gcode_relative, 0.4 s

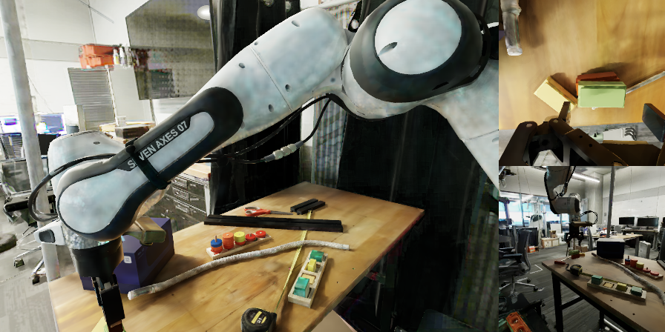R 577 383 86, 0 -1 -100, -100 9 0, 78. Camera 93 461 471, 71 -65 -25, -68 -73 -5

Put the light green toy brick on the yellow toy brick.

G91 G1 X3.1 Y0.7 Z-15.6 A0.0 B0.0 C0.0 S78.2
